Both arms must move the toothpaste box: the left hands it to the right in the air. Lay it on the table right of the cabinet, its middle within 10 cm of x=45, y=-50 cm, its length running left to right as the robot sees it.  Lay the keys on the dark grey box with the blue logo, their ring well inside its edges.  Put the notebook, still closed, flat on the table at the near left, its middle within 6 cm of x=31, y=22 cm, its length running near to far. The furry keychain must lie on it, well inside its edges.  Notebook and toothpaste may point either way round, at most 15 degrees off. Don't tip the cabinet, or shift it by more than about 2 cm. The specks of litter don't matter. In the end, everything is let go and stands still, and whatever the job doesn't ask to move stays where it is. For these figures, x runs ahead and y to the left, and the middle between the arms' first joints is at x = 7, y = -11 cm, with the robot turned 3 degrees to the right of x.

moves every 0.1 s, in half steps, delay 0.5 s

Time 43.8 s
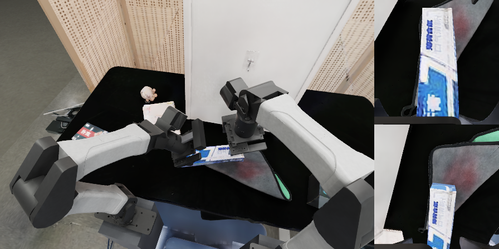C551 R533640341513596526513524404072 L504664342564576514505513401052

L483486508507486513490
L486488511506490509490
L491490512505492505490
L492490512505494505490
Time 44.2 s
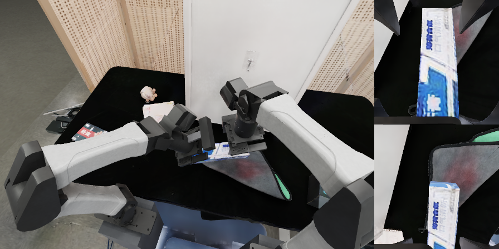C551 R533640341513596526513524404072 L506656340558579521508521402052

L494488512505494503490
L496488511505494503490
L498490511504496501490
L497494507
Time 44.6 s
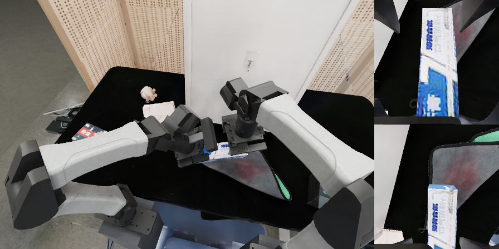C551 R533640341513596526513524404072 L505656339554581524510522403052

hold
hold
hold
hold
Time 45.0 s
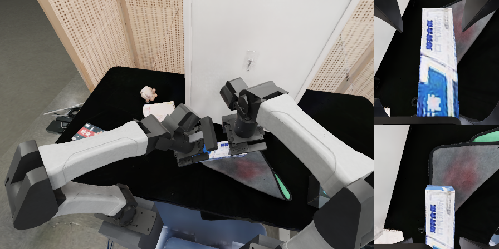C551 R533640341513596526513524404072 L504655340553581525511523403052

hold
R499520504
R498538509
R497552515
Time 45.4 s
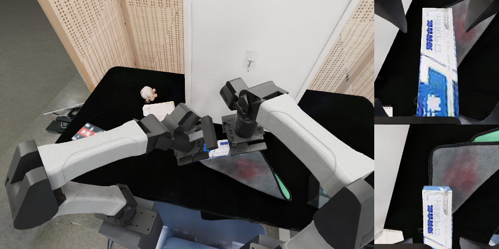C551 R533640341513596526513524404072 L504654340552581527512524404052

R493548522
R492534527507498503500
R492528528507500503500
R492528527
R495530524
R496528519
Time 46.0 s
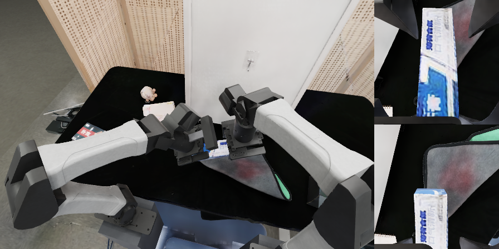C551 R534646340514596523513522403072 L504654340552581527512524404052

R498526517
R498524517
R498526517
R498526517
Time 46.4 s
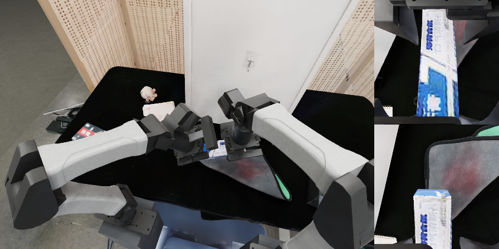C551 R533650342513596526513524404072 L504654340552581527512524404052

R500524516
R499520515
R501516512
R500512510500498500460
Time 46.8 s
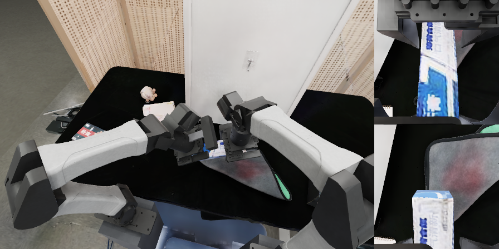C551 R533653342513596526513525404072 L504654340552581527512524404052

R500512510498498498460
R500512508498498498462
R501512506498498498471
R501510506498498498471
